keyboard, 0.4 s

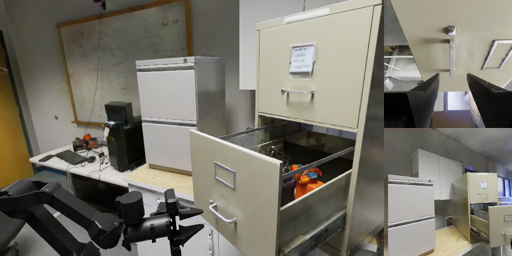R 0 406 543, 98 -1 19, -1 -100 -2, 43. Camera 626, -1 25 97, 100 5 0

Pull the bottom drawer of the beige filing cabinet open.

esc
